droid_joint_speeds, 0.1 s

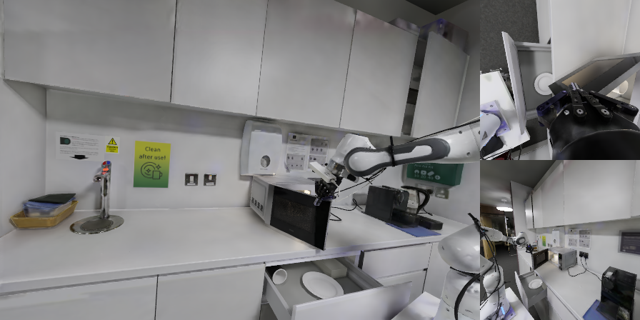R joints -12 -34 34 -141 20 133 111, 446 204 239, 36 7 -93, 92 -20 34, 1. Camera -119 958 480, 86 -50 -9, -49 -87 10

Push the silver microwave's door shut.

[-0.02, 0.00, 0.01, 0.00, 0.01, -0.01, -0.02, 1.00]
